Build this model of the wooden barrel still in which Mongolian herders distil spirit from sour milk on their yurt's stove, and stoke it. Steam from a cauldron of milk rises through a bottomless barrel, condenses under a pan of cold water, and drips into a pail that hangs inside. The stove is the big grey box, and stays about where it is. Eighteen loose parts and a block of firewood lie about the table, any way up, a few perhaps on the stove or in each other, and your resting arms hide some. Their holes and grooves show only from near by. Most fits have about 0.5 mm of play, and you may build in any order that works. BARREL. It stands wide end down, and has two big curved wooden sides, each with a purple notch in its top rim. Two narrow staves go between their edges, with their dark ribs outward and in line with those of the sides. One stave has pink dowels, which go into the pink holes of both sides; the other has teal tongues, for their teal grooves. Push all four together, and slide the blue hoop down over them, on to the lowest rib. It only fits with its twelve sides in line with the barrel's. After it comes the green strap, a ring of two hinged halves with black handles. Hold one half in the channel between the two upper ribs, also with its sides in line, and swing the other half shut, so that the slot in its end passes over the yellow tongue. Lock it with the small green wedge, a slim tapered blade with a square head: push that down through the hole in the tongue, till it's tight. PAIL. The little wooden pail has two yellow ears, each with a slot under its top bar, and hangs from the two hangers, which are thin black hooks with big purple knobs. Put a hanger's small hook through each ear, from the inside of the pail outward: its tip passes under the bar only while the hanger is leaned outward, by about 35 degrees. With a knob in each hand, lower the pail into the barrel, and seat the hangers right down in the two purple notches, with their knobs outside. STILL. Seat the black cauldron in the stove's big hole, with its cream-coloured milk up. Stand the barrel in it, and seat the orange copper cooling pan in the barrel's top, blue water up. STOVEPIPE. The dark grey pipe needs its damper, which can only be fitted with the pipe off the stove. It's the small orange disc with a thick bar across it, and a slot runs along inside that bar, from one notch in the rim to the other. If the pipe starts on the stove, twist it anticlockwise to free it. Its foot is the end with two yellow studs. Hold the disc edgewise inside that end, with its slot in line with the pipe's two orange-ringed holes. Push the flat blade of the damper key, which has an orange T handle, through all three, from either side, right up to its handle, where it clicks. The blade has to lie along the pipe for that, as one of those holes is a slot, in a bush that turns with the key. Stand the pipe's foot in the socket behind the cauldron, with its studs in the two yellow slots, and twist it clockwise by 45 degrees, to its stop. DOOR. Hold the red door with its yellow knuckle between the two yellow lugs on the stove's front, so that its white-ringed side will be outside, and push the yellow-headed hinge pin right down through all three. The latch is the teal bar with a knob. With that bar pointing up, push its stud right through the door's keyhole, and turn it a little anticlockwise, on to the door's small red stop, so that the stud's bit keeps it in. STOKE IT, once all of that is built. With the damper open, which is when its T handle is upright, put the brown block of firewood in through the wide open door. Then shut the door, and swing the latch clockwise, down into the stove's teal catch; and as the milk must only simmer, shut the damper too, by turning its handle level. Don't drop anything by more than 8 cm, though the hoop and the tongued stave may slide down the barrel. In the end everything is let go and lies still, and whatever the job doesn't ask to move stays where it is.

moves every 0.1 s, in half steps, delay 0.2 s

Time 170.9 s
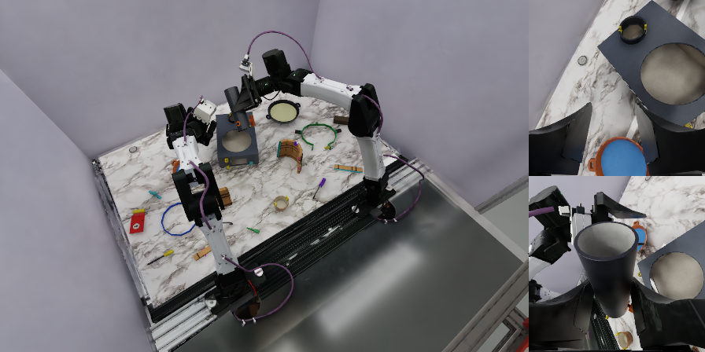C557 R471672429405528484510574567050 L440701430531548582586523454063

R484520565542514517490 L464538565506498475500
R489520559535514513490 L471538549504500478500
R486522566542516517490 L485530524500502483500
R485524574550518520490 L501514506501504488500
R484528582558520523490 L508498503503506492500
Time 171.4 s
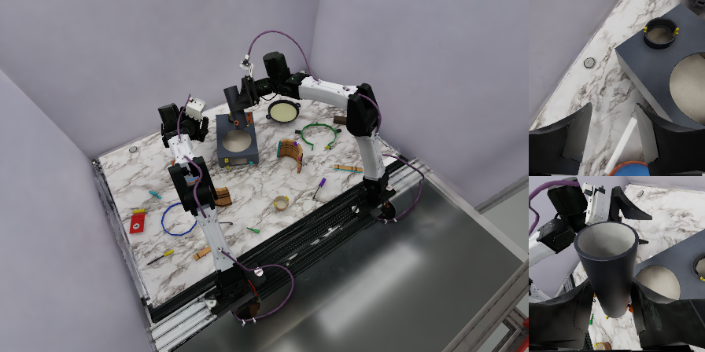C557 R469675434404524488506563577050 L433709440532543584590515458063

R480528590562522524490 L506496502504506495500
R481526593564522525490 L506498502504504495500
R482520594567524524490 L504500501504504495500
R486514589564524525490 L504502501
R489508582559524524490 L503506500
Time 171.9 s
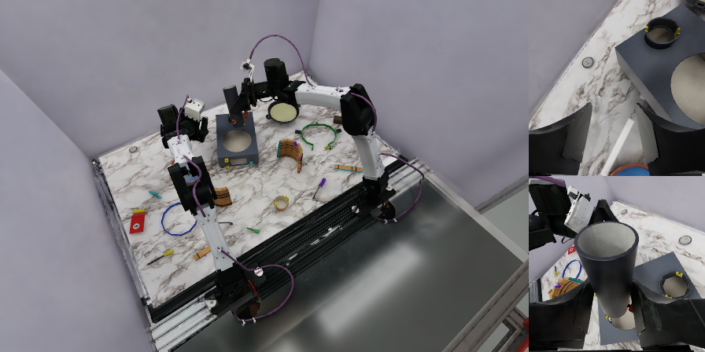C557 R466682443401517496504542591050 L433709441534542584590512458063

R491502573552524521490 L500510497
R496494559540522517490 L498512496
R499492554535522516490 L498514496
R502492551532520514490 L500514497
R502496551530520513490 L502514497
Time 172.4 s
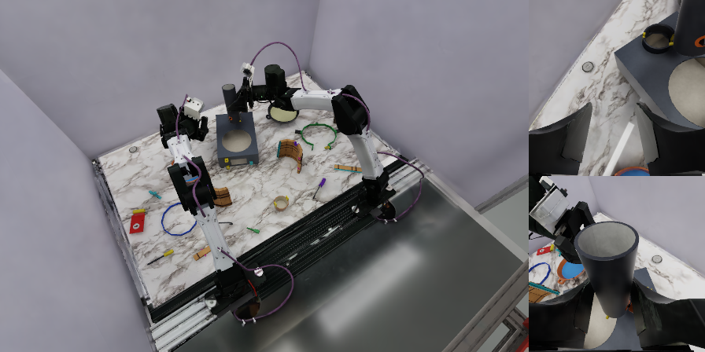C557 R463686451400508503504519598050 L433708441536540585589512457063

R502504551526522512490 L502514497
R502504551526522512490 L502512497
R503500550526522512490 L502510497
R505494546523520512490 L502508497
R507490540519520512490 L501504498
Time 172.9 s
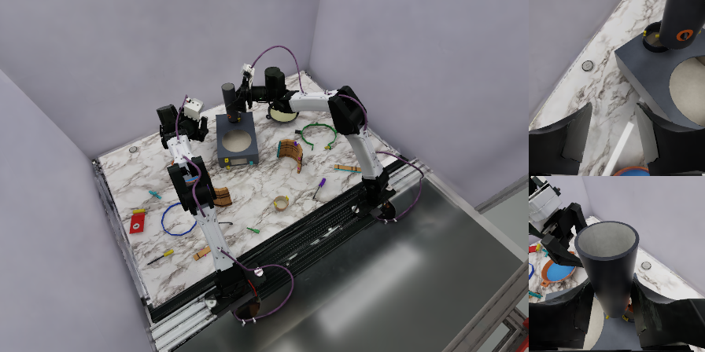C557 R462687455400504506506509599050 L433709441536540584589512457063

R508486536516518509490
R511486533513518510490
R509488532511518508490
R509488532510518507490
R509490529508516506490
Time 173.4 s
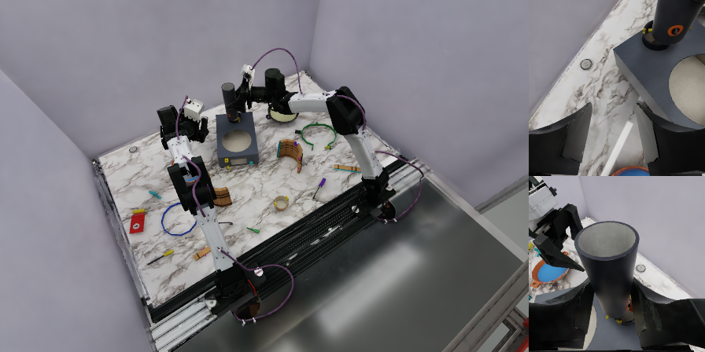C557 R461688457400501507507504600050 L433710441536541584589511457063

R508490523506512505490
R505490514505508504490
R501492506
R500494497
R499496494
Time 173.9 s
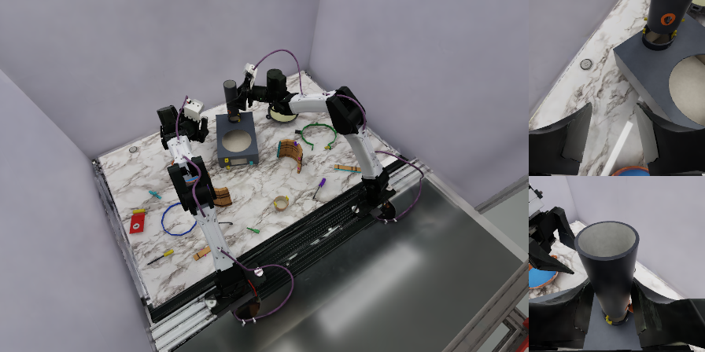C557 R462687461401499514514500599050 L433710441536541584589511457063

R499496494
R498496493
R498494493
R499494494
R499494494
R501494496
R499494494
R500496497
R500502497
R501508498
R500512497
R500518497
R500522497499502502490
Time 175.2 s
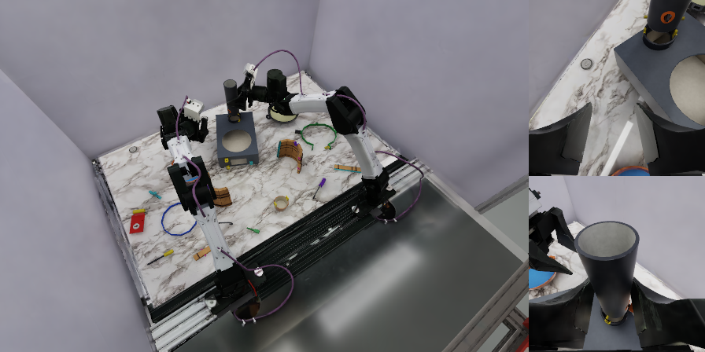C557 R463687461401498515515500599050 L433710441535541584590511457063

R500524497
R500520500
R499514502
R498508503
R499510502
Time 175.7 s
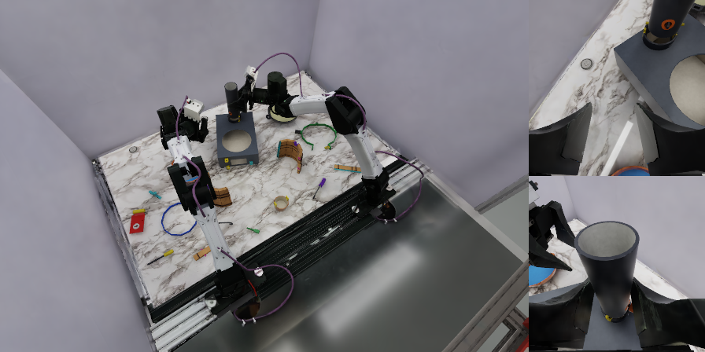C557 R463690461401499515515500599050 L433710441535541584590511457063

R499512502
R499512502
R499512502
R498512503
R498514503
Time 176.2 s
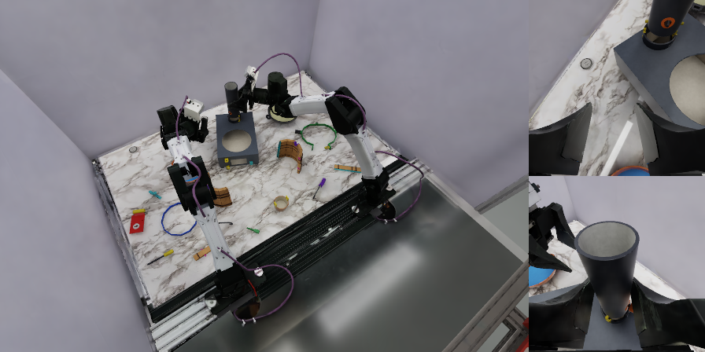C557 R463689461401498515515499599050 L433710441535541584590511457063

R499514502
R499514502
R499508502
hold
hold
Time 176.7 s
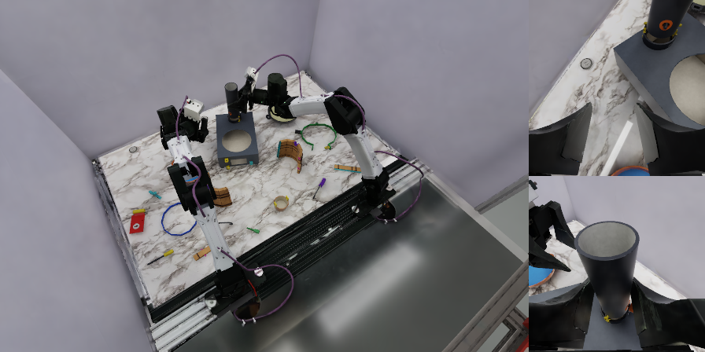C557 R463690461401498516516499599050 L433710441535541584590511457063

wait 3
R498500499
R498502496
R497504498
R498504499
R498506499
R498506499
R500504500
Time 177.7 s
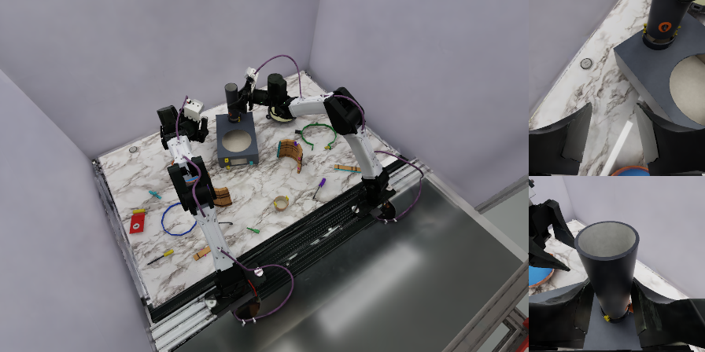C557 R463691461401498516516500599050 L433710441535541584590511457063

hold
R500504500
R500504500
R498506499
R498506499
R498508499
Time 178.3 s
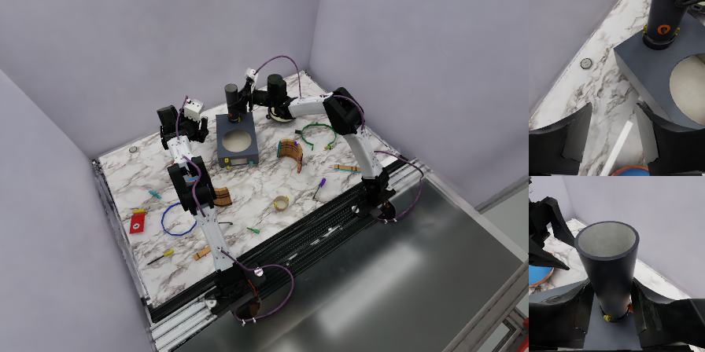C557 R463692461401498516516500599050 L433710441535541584590511457063

R498508499
R500508497
R500510497
R500510497
R500510497
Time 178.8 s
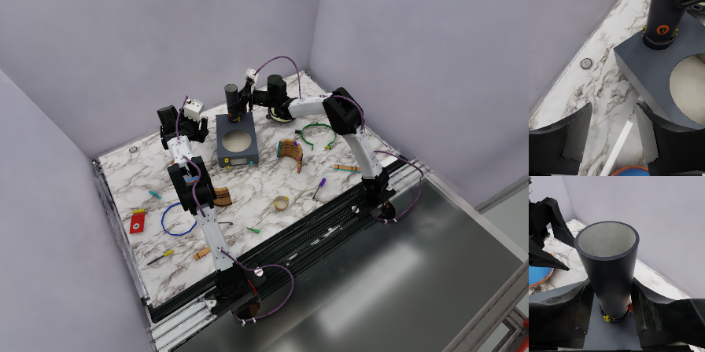C557 R463692461401498516516500599050 L433710441535541584590511457063

R500508497
R500510497
R500510497
R498508499
R498508499
R498508499
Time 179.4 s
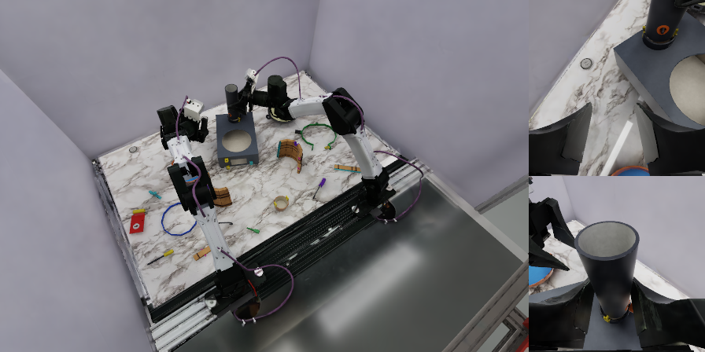C557 R463692461401497516516500599050 L433710441535541584590511457063

R500508500
R500508500
R500508500
R500506500
R500504500
hold
R501502498
R501500498
R501500498
R501498498
R501496498
R502496497
R504498495
R504498495
R505498494
R504498495
R502498497
R501498498
R498498499
R500498500
R502498501
R503498500
R504498501
R504500501
R503502502
R502502501
R502504501
R502506501
R502508501
R500508503
R500508503
R502508501
R502508501
R502508501
R502508501
R502508501
R502508501
R502506501
R500508503
R500506503
R500506503
R500506503
R500502500
R500496497
R500490497
R499484494
R499478494
R500474493
R500474493
R500474493
R500474493
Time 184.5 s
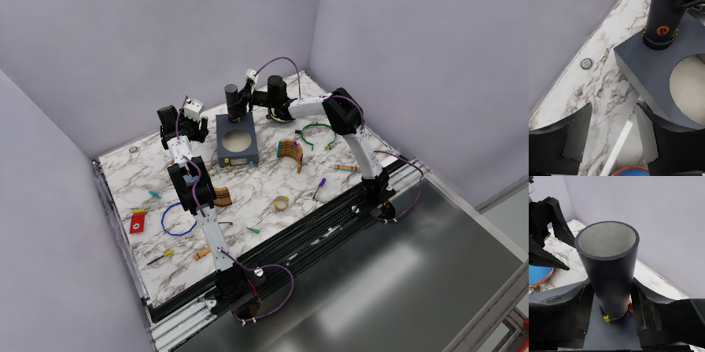C557 R463692461401497516516499599050 L433710441535541584590511457063

R500474493
R500474493
R498462493
R499454494504498508490
R499452494506498509490
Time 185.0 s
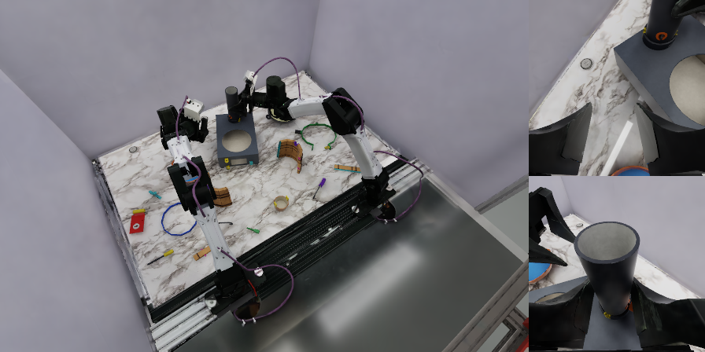C557 R463696461402502517517501598050 L433710441535541584590511457063

R499452494506496509490
R499452494506496509490
R498454493506496509490
R498456493506496509490
R496458495504496511490
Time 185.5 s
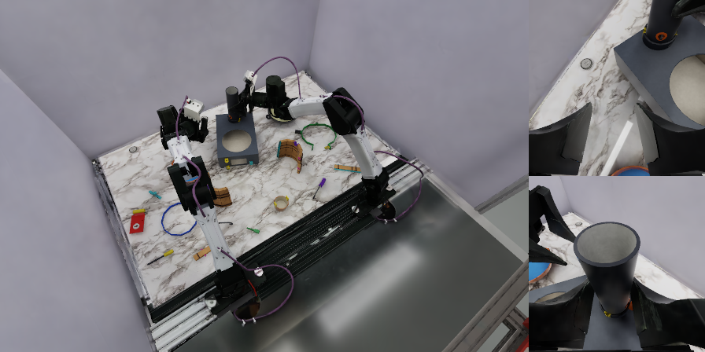C557 R463696461402503518518502598050 L433710441535541584590511457063

R500500500500500500490
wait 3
R498502499501498498490
R497506498
R496510499502496497490
R494512498504494495490
R495512496505494496490
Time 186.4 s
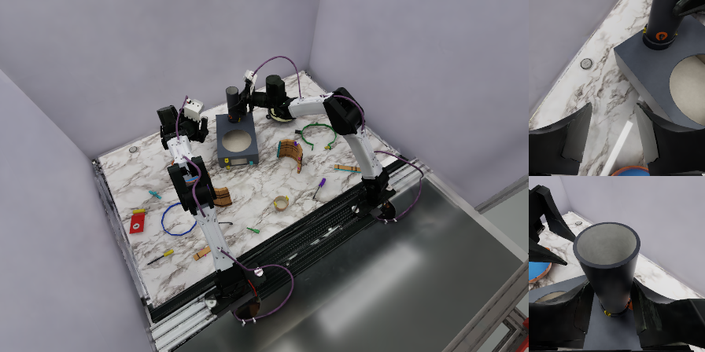C557 R463695461402504518518502598050 L433710441535541584590511457063

R495512496504494498490
R497518498
R497518498
R497518498
R497518498
R496518499
R496518499
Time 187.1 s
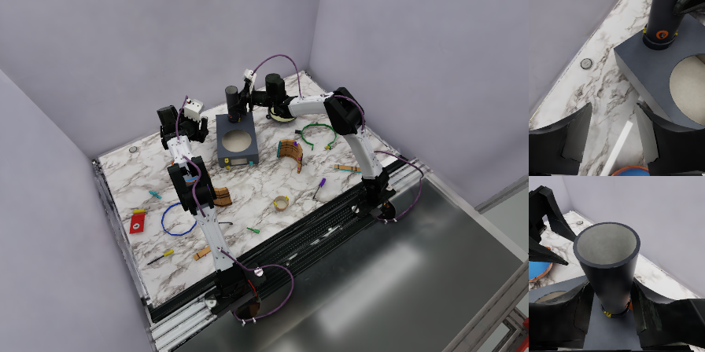C557 R463695461401505516516501599050 L433710441535541584590511457063

R497518500
R497520500
R497520500
R497518500
R497518500
R497522500
R497524500
R497528500
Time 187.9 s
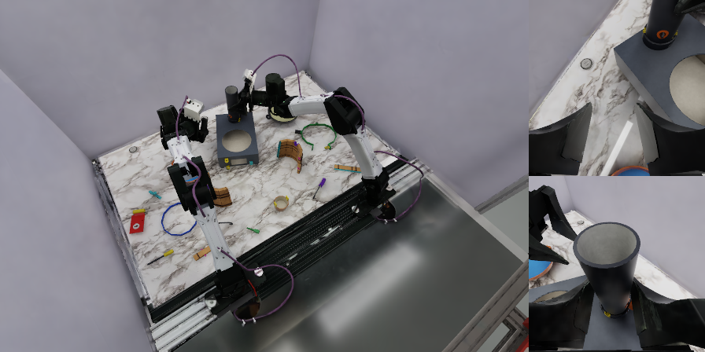C557 R463694461401504515515499599050 L433710441535541584590511457063

R497532500
R496536499
R496538499
R497538500498504496490
R497540500496504495490
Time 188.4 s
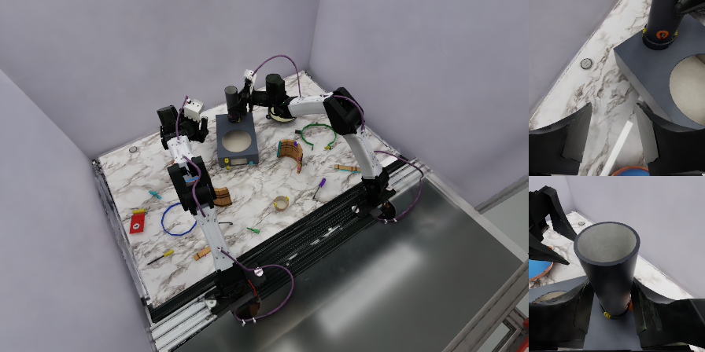C557 R463694461401503514514499599050 L433710441535541584590511457063

R499538502496504495490
R499540502495504494490
R499538502495506494490
R499540502495506494490
R500538500495506494490
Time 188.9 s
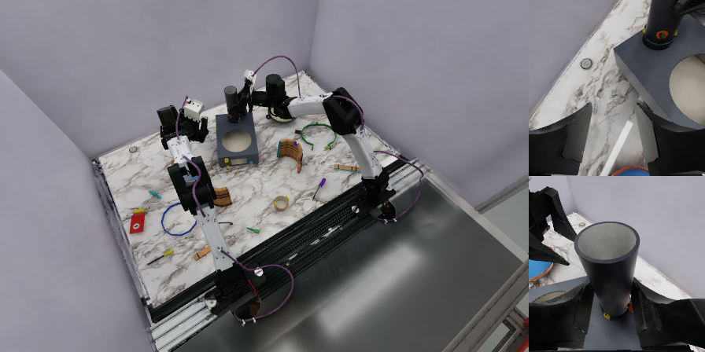C557 R462694460401502514514498599050 L433710441535541584590511457063

R502538501495506494490
R502538501493504492490
R503536500493504492490
R506524499495504494490
R506524499495502494490
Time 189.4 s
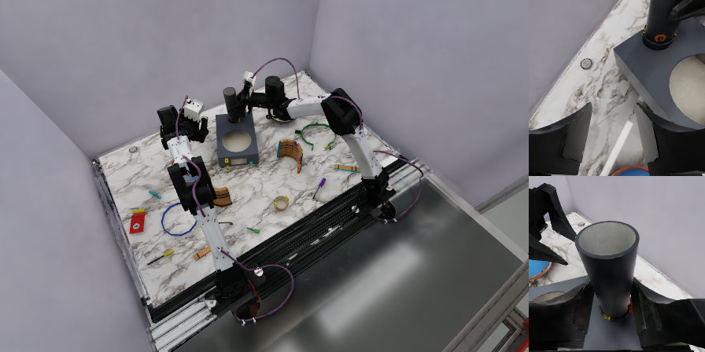C557 R462696460401501514514498599050 L433710441535541584590511457063

R506524499493502492490
R504524501493502492490
R504524501493502492490
R503524500494502491490
R503524500494502491490
R504524498494502491490
R503524500494502491490
R504524498493502492490
R504524501493502492490
R504524501494502495490
R506522502495502496490
R506522502494502498490
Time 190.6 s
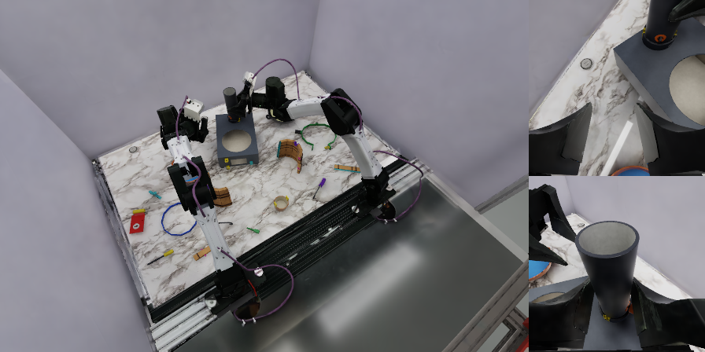C557 R462696460401500514514497599050 L433710441535541584590511457063

R505522504494500498490
R506522505493500500490
R505522506494500501490
R505520506493500502490
R505520504494504501490
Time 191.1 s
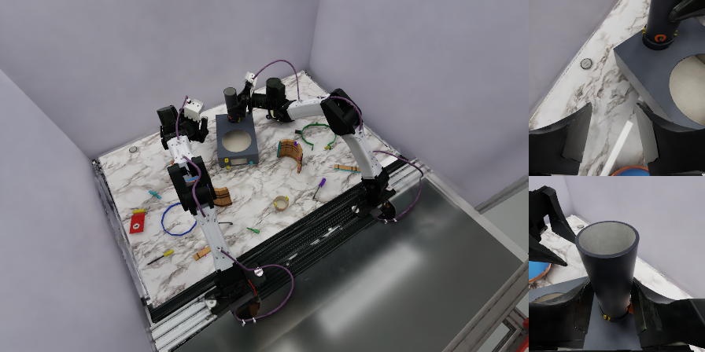C557 R462696461401498515515498599050 L433710441535541584590511457063

R502518501494510501490
R502518501496516499490
R500518503495522496490
R500518503495526496490
R502518504495528494490
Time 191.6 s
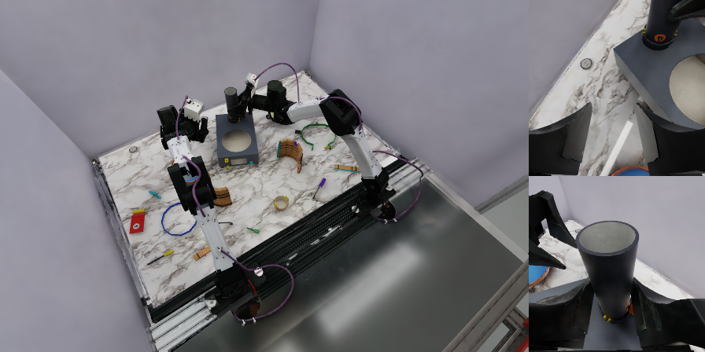C557 R462696461402495520520499598050 L433710441535541584590511457063

R502518504493528492490
R503520502493528492490
R503520502493528492490
R503520502493528492490
R503520502493526492490
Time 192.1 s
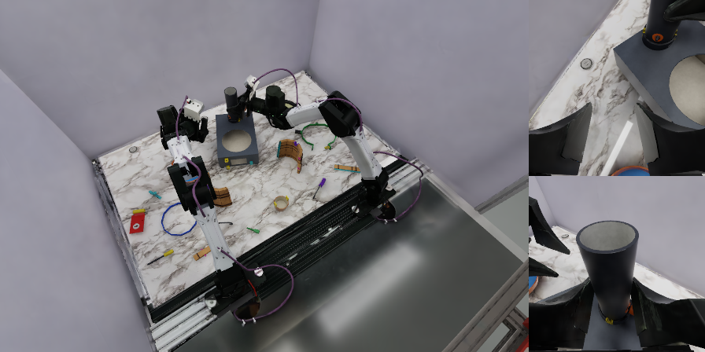C557 R462696461407493535535500594050 L433710441535541584590511457063

R503520502493526492490
R503520502492526491490
R503520502492526491490
R503520502492526491490
R504520501492526491490
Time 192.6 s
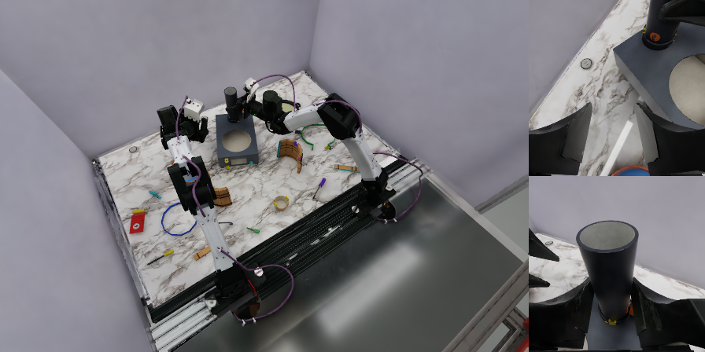C557 R462696462414493550550500586050 L433710441535541584590511457063

R504520501492526491490
R503520502492526491490
R503518502490524493490
R500520503490524493490
R500520503492524491490
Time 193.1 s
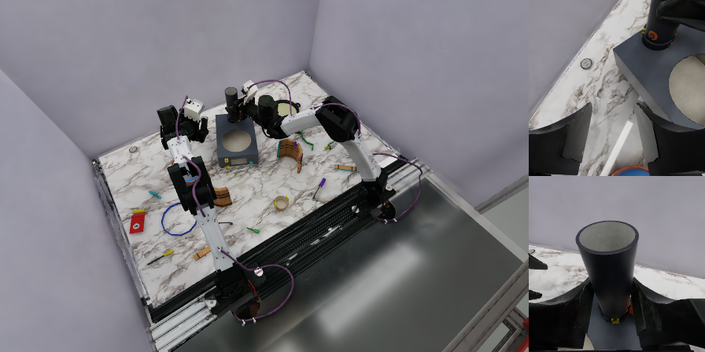C557 R463696462424493565565500576050 L433710441535541584590511457063

R499520502493524492490
R499520502493524492490
R499520502493524492490
R499520502492526494490
R499520502492526494490
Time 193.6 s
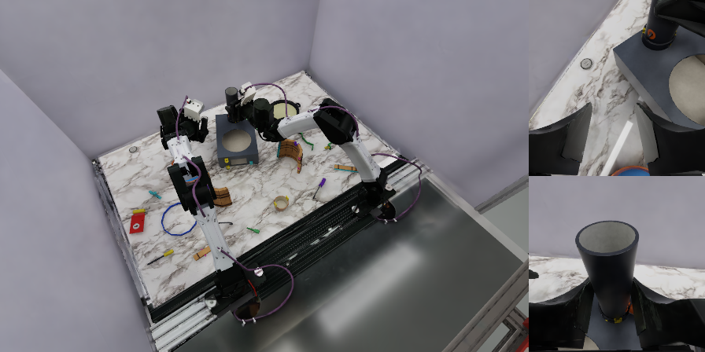C557 R464696463434494575575501566050 L433710441535541584590511457063

R499520502493518492490
R497520500493510492490
R497520500493506492490
R497520500493504492490
R497520500493504492490
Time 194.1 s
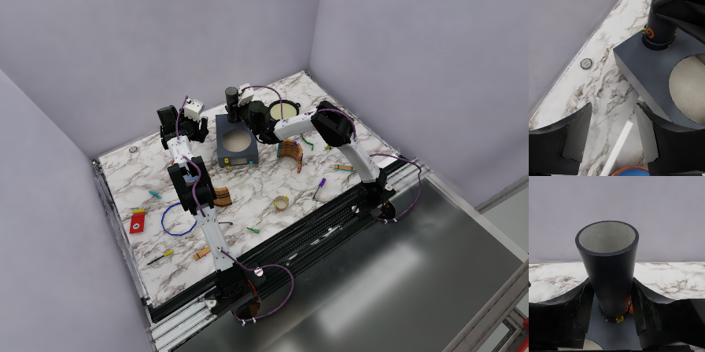C557 R464696463443494582582502557050 L433710441535541584590511457063

R497520500493504492490
R497520500495502494490
R497520500495502496490
R498518499
R498518499
